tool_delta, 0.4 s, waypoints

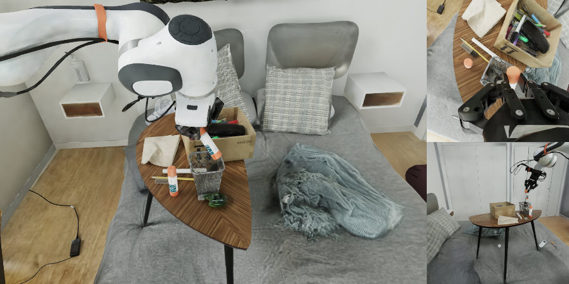R -32 426 651, 1 88 47, 78 -31 55, 25. Camera 652, 0 58 82, 100 0 0

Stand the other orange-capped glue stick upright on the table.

R442443469491528546489
